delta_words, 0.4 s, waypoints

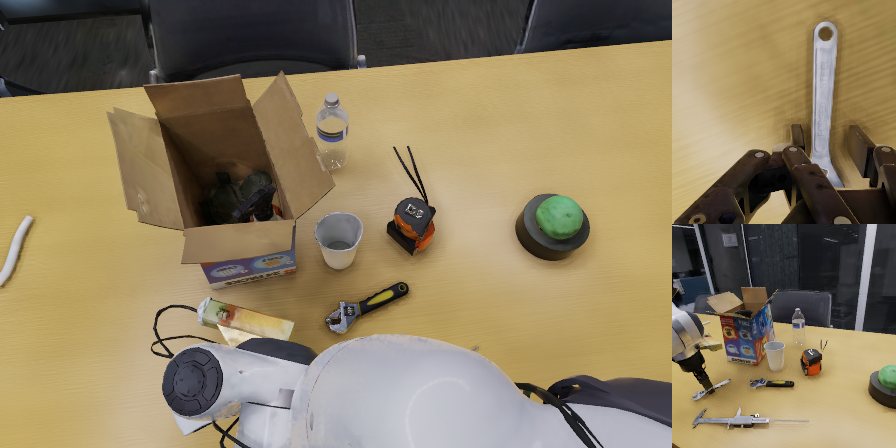R -134 850 136, 6 98 17, 96 -1 -27, 40. Camera 866, 0 89 46, 100 0 0

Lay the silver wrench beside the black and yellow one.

R left 2 down 1 near 2 tipleft 1
